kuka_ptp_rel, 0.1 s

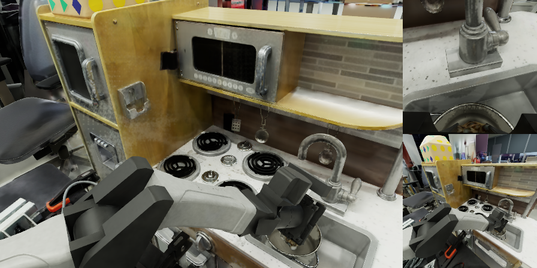R joints -19 187 148 2 -4 -3, 648 -211 -15, 78 -19 -59, -23 -97 0, 38. Camera 202 -324 543, 61 57 -55, 66 -75 -5

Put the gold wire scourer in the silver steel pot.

PTP_REL {A1 0.02, A2 0.09, A3 0.25, A4 -0.21, A5 0.11, A6 -0.11}
GRIP(34.3)
